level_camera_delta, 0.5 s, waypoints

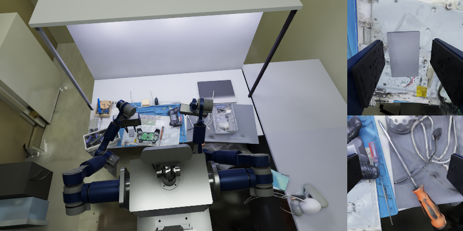R 105 1098 645, 7 93 36, 98 0 -18, 86. L -296 1225 605, 0 100 -1, 99 0 13, 45. Camera 1258, -1 86 50, 100 1 0

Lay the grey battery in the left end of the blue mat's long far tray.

R500500500 L497518500500501501499
